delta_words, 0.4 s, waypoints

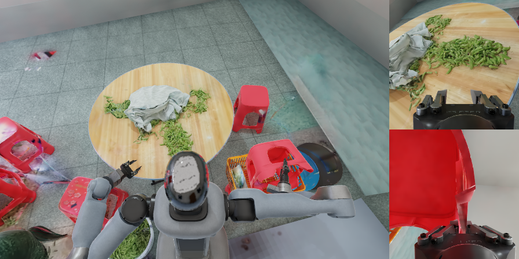R 552 1188 544, 30 16 94, -2 -98 17, 8. L -348 1148 503, 38 62 69, 63 38 -68, 43. Camera 1330, -1 84 55, 100 1 0

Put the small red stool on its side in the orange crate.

R down 62 away 1 ccw 1 tipright 1 close 8 L right 0 tipaway 0 open 1
